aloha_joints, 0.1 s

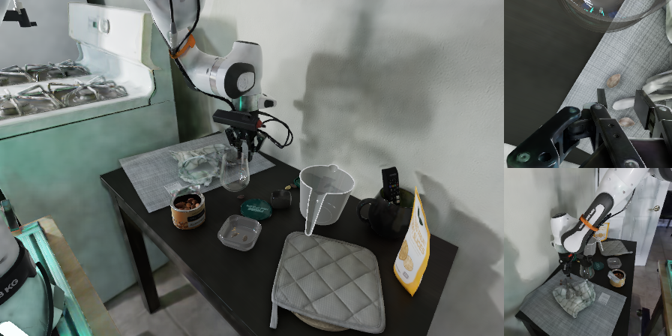R joints 13 37 -3 -104 1 142 -10, 638 119 52, 0 -1 -100, -33 94 -1, 35. Camera 91 -429 502, 61 58 -54, 70 -71 4
[0.233, 0.646, -0.052, -1.815, 0.025, 2.474, -0.176, 0.39]

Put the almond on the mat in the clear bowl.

[0.230, 0.653, -0.050, -1.823, 0.027, 2.485, -0.181, 0.39]
